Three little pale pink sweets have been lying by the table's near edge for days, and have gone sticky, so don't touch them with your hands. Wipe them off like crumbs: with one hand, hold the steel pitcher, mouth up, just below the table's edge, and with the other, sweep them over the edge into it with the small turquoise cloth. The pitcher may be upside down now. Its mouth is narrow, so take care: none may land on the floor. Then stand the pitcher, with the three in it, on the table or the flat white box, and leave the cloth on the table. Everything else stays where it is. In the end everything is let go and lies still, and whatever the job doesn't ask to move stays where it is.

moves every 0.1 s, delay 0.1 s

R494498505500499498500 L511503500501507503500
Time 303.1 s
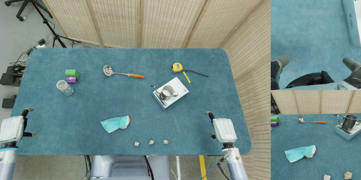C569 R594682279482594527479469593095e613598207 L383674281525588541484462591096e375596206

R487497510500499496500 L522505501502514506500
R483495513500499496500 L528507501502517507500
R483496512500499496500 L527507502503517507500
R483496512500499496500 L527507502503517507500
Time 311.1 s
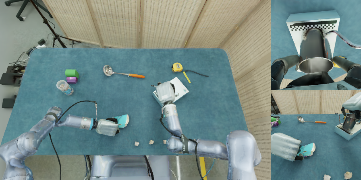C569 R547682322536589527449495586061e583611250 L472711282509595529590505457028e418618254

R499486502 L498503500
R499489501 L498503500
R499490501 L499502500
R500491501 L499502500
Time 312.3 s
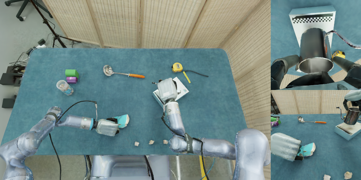C569 R547674322536589527449495586061e584604251 L472711282509595529590505457028e418618254

L499502500
L498502500
L498503500
L498503500
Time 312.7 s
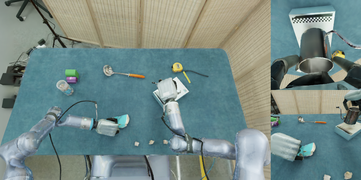C569 R547674323536589527449495586061e584604251 L472711282509595529590505457028e418618254

L499502500
L498502500
L498503500
L498503500
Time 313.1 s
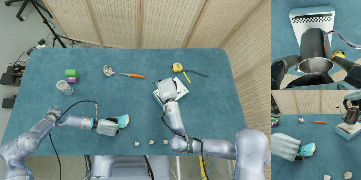C569 R547674323536589527449495586061e585604250 L472711282509595529590505457028e418618254

R500502485500497500490 L510503499498495501500
R500504470500494500490 L522502499496489502500
R502507465500494500490 L526503498495488502500
R503505466500495500490 L525503496495489502500
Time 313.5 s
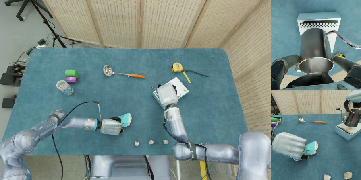C569 R546675315534589529444495583061e588605248 L478711282506596527594504466028e418614256

R502505465500494500490 L526504496495488502500
R502505466500494499490 L526504496494489501500
R502506466500494499490 L525504496494489501500
R501505465500494500490 L527504496495488502500
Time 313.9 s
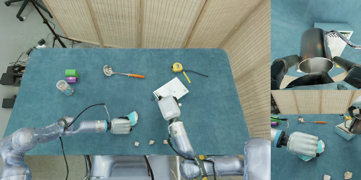C569 R546676303533589532438495578061e592607244 L488711282502598521598502479028e419612257

R501506465499494500490 L527504494494488502500
R501506465499494500490 L527504493493488501500
R501506464500494500490 L527503494494488501500
R501505465500494500490 L525503494494488501500
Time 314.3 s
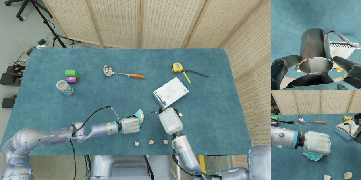C569 R546678289530589535431495572061e597610238 L499711282498599516600502496028e421613257

R500506465499494501490 L526504493492488500500
R500505464499494501490 L528503493492487500500
R500505465500494500490 L527503492492488500500
R500505465500494500490 L530503489489487499500
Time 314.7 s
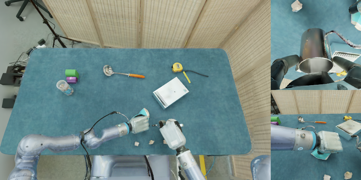C569 R547680273526589538424495565061e602613230 L511711283494599511599504515028e422622253

R500506463499493500490 L533503490490487499500
R500506464499494500490 L531503492493489500500
R500505465500494500490 L531503492495493500500
R500505464500493501490 L532503491495496500500
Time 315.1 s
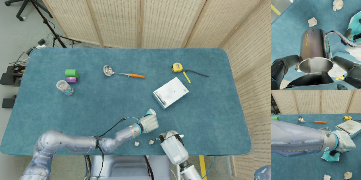C569 R547682259523589540418495558061e605615223 L523711281495600500595505531028e437621256

R499506465499494501490 L531503491495497500500
R499505464499494500490 L532503490495498499500
R499505463500493500490 L533502490495499499500
R499505464500494500490 L531502490495499499500
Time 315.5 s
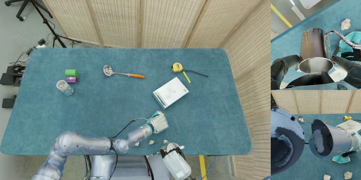C569 R547683245519589542413495550061e607617215 L536711280496600494593505536028e450621255

R499509465499494501490 L532502492496500499500
R499512465499494501490 L534501495
R499512468500495500490 L532501496e534498486
R498521481499497501490 L518501496e522497491
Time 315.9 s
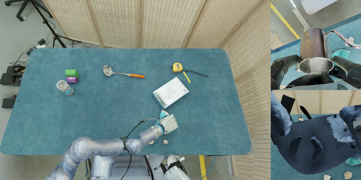C569 R547687231515589543409495542061e607620208 L549711278498599490593506536028e461621251

R498532491 L505501498
R499533496500499500490
R498533497
R499533500
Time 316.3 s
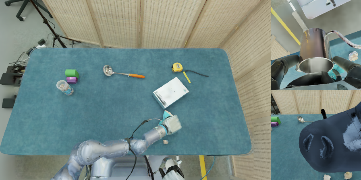C569 R547697227513589543408494540061e604626204 L552712278497599490593506536028e466620249

R499530500
R498521499
R498516502
R499515504
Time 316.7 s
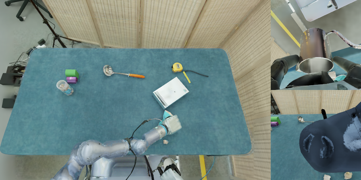C569 R547709228513589543408494540061e600633201 L552712278497599490593506536028e466620249

R499514504 Le504495500
R498511503 Le505495500
R499509502
R499508502
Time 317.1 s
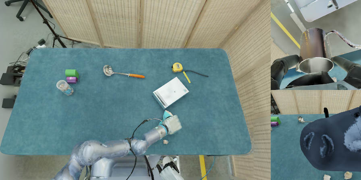C569 R547714230513589543408494540061e597636201 L552712278498599490593506536028e467619249

R499508502
R499507501
R499507501
R499506501
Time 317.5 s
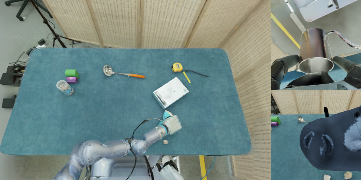C569 R547717231513589543408494540061e596637201 L552712278498599490593506536028e467619249

R499503500
hold
hold
hold
R498502499 L501500495503505501500
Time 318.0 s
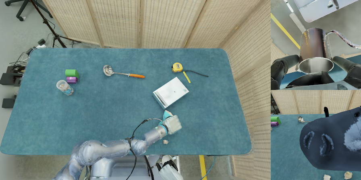C569 R547718231513589543408494540061e595638201 L552712278498599490593506536028e467619249

R496503498 L503500490507510502500
R498502498 L503500484504510501500
L503500482500507500500
L502500486498504500500
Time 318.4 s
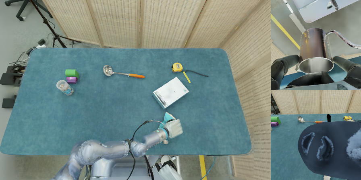C569 R546719231513589543408494540061e594639200 L553711273495600497597506525028e467619250

L501500488497502500500
L501500489496500499500
L501500490496500499500
L500500492497500499500e503496501
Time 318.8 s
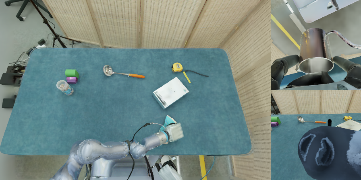C569 R546719231513589543408494540061e594639200 L553712269495600493597506522028e466619250

L500500492497500499500e504495501
L500500493498501500500
L501500492
L501500494498500500500
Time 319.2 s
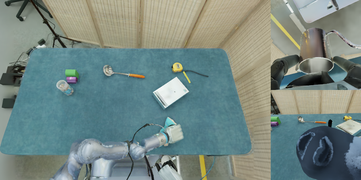C569 R546719231513589543408494540061e594639200 L553712266496599489597506522028e467618250

L500500496
L500500498
hold
hold
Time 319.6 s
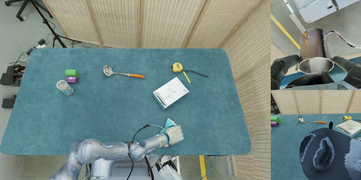C569 R546719230513589543408494540061e594639200 L553712265496599488597506522028e467617251

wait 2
R502500500 L501500494499501500500
R504500500 L502500489498502499500
R505500500 L503500487498503499500
R503500500 L502500493
L502500493
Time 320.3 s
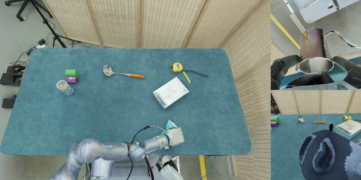C569 R547719231513589543409494540061e594639200 L554712262497599486598506519028e466618251

L502500492499502500500
L502500492
L502500493499502500500
L502500492
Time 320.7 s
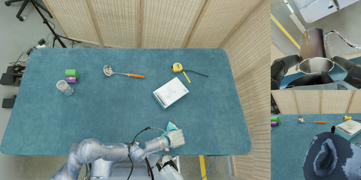C569 R547719231513589543408494540061e594639200 L554712259496599485598506518028e467618251

L502500493
L501500496
hold
hold
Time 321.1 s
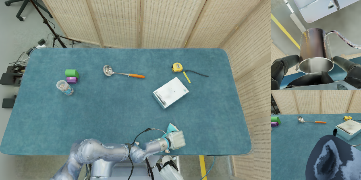C569 R547719231513589543408494540061e595639200 L555712258496599484598506517028e467618250

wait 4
L501500493497501499500
L501500485494501499500
L500501483493500499500
L500501482493500499500
L499500482494500499500
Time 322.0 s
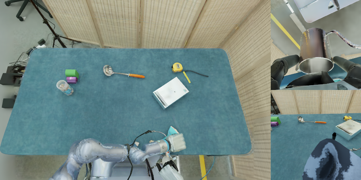C569 R547719230513589543408494540061e595639200 L555712252498597477599506516028e465619250

L499500481493500499500
L500500490496500499500
Le502498500
L500500515505500501500e508492500
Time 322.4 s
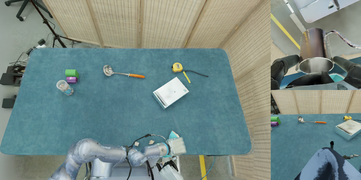C569 R547719230513589543408494540061e595639200 L555712246499595470599506515028e464620250

L499500533513500502500
L498500540514499502500
L497500551516498502500
L497500549516498503500
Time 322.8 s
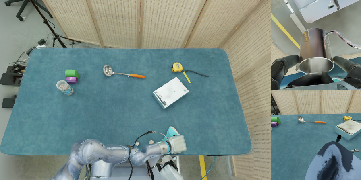C569 R547719230513589543408494540061e595639200 L556712254497598482599506514026e468618250

L497500538513499502500
L496500536512499502500
L495500538514499502500
L495500534512499502500
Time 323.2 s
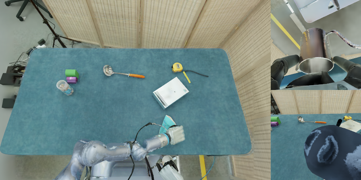C569 R547719230513589543408494540061e595639200 L555712269494600501598506516026e470617249

L481500520506499501500
L470500510503500501500
L469500507e485490513
L482500504e494493507
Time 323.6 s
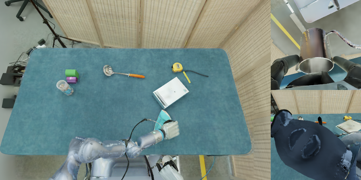C569 R547719230513589543408494540061e595639200 L548712275492599510598506517026e467616251

L485500503
L484500502
L484500503
L486500503
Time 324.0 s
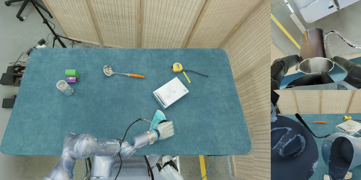C569 R547719230513589543408494540061e595639200 L541712275492599510598506517026e463614254

L489500503
L490500503
L491500503
L491500503
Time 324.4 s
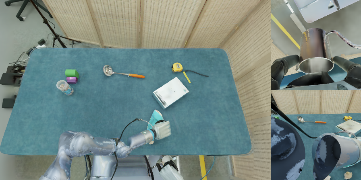C569 R547719230513589543408494540061e595639200 L537712275492599509598506517026e460613256

L491500503
L492500503
L495500503
L497500503
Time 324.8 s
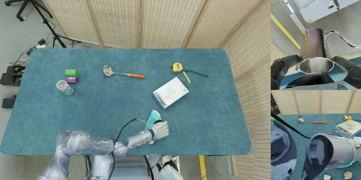C569 R547719230513589543408494540061e595639200 L535712275492599509598506517026e459613256

L498500503
L498500503
L499500503
L499500502
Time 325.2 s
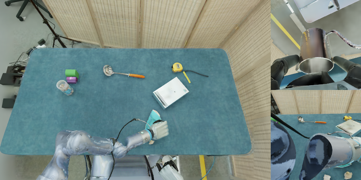C569 R547719230513589543408494540061e594639200 L534712276492599510598506517026e458613256

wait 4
R485500500 L502499493498501500500
R472500500 L503499485497502499500
R466501499 L505500481496503499500
R480501500 L505500485496502499500
R484501500 L503500486496501499500
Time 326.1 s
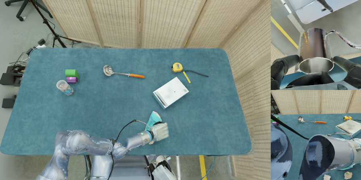C569 R538718230513589543408494540061e592641200 L535712272493599507599506515026e458612257

R484501500 L502500485495501499500
R482500499 L502500485495501499500
R486501500 L502500488496501500500
R489501500 L502500489497500500500
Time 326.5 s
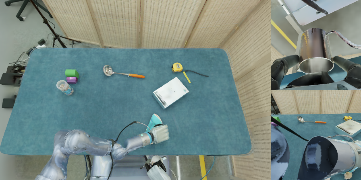C569 R533718230513589543408494540061e590642200 L535712269494600503599506515026e457612257

R491501500 L502500490
R492501500 L503500490497501499500
R492501500 L503500490497501499500
R491500499e499501494 L502500491
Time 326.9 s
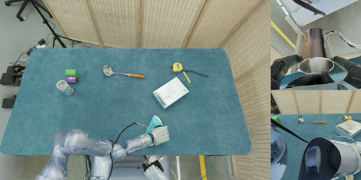C569 R529718230513589543408494540061e589643200 L535712267494600500599506515026e457612257

R492500499e500500493 L502500491497501500500
R495500499 L502500492
L501500494
L501500495
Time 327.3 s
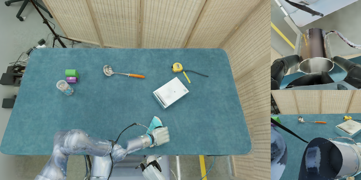C569 R527718230513589543408494540061e589643199 L535712266494600498599506514026e457612257

L502500496
L502500496
L502500496
L502500496
L501500497
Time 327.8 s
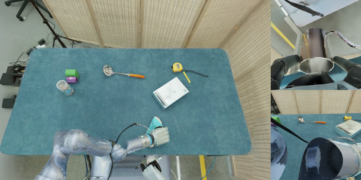C569 R527719230513589543408495540061e589643198 L535712265494600498599506514026e457612257

L501500498
hold
hold
hold
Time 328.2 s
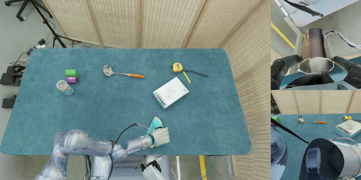C569 R526719230513589543408494540061e589643198 L535712265494600497599506514026e457612257

hold
R504500500 L500500491497500499500
R508500500 L500500483494500499500
R508500500 L500500478492500499500
R505501500 L499500479492500499500
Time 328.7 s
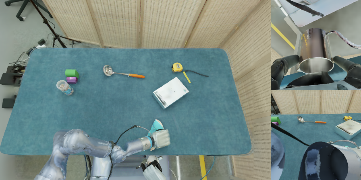C569 R528718230513589543409494540061e589643198 L536712260495600491599506513026e456613257

R502501500 L499500480492500499500
R502501500 L499500481492499499500
L499500481492500499500
L500500480492500499500
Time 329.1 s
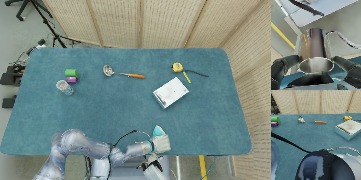C569 R528718230513589543409494540061e589643198 L536712252497598481599506513026e455613257

L500500489496500500500
Re502498495 L500500498
Re502498495 L500500517506499501500
L499499532512500501500
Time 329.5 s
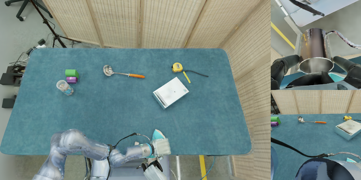C569 R528719230513589543408494540061e590643198 L536712247497597475599506512026e454614257

L499499537513499501500
L498499542514498501500
L498500541514499502500
L498500536512498502500
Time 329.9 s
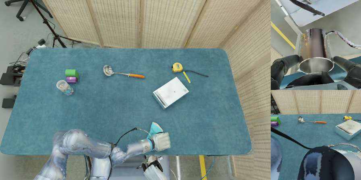C569 R528719230513589543408494540061e590643198 L536712259495599491599506512026e456613257

L495500534512499501500
L492500536513499501500
L491500532511499501500
L480500517505499501500
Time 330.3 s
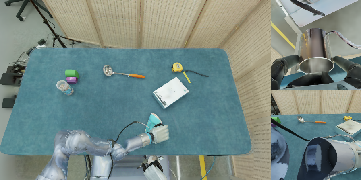C569 R528719230513589543408494540061e590642197 L535712270493600506599506513026e458612257

L471500507
L469500505
Re502498494 L481500504
Re502498494 L485500504
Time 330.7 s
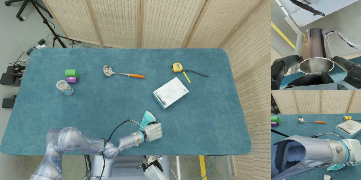C569 R528719230513589543408494540061e590642197 L526712273493599510599506514026e452612259

L484500503
L483500503
L486500503
L488500503
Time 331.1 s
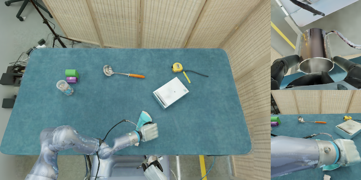C569 R529719230513589543408494540061e591642196 L521712273493599510599506514026e448611260

L490500503
L490500503
L490500503
L490500503
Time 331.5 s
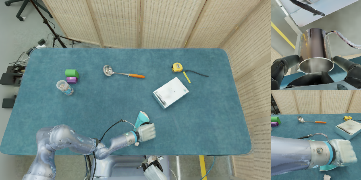C569 R528719230513589543408494540061e591642196 L517712273493599510599506514026e446611260

L492500503
L495500503
L497500504
L497500504
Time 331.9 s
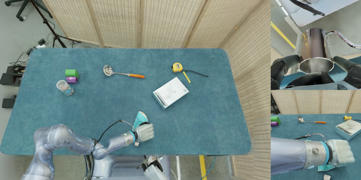C569 R528719230513589543408494540061e591642196 L516712273493599510599506514026e444611260

L497500504
L497500504
L498500503
L499500502
L499500502
